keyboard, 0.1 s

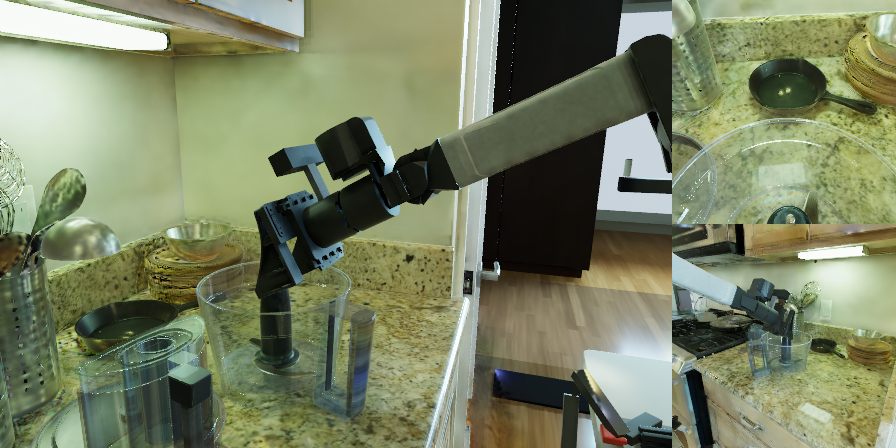R -75 233 632, -79 48 37, 42 0 91, 74. Camera 378, 0 24 97, 100 0 0

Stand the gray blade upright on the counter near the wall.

> a2 f2 w1
